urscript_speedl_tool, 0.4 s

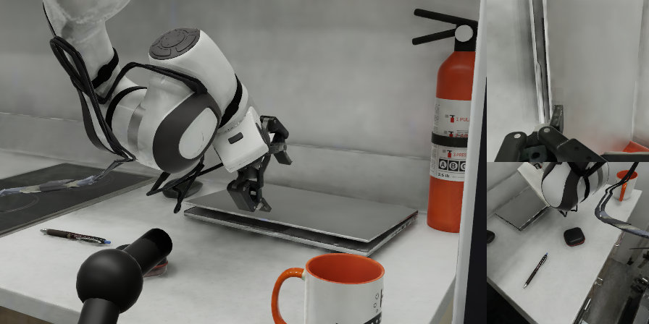R 54 265 969, 40 69 60, 40 -72 57, 83. Camera 350, 0 23 97, 100 0 0

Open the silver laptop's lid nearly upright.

speedl(in_tool([0.001, 0.002, 0.001, 0.00, 0.00, 0.00]), a=5)
rq_move(0)
